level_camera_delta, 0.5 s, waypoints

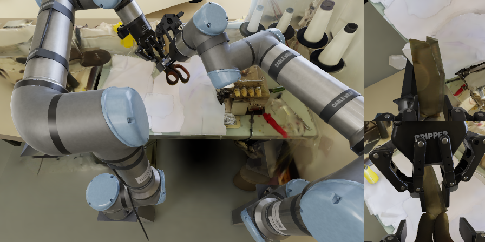R -64 567 556, -42 83 37, 67 1 74, 70. L -90 587 586, 47 82 -32, 56 0 83, 32. Camera 939, -2 88 48, 100 2 0

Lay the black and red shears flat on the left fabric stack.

R503482498501500500487 L500500500500500500468
